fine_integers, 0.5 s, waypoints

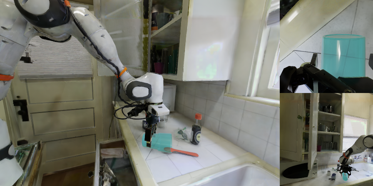R 578 -176 30, -2 0 -100, 82 57 -1, 89. Camera 235 -569 386, 55 81 -19, 83 -56 1
57772,-17565,3047,-14473,-27733,152,8880

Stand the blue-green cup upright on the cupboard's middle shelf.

57786,-17718,2985,-14170,-28020,12,8880
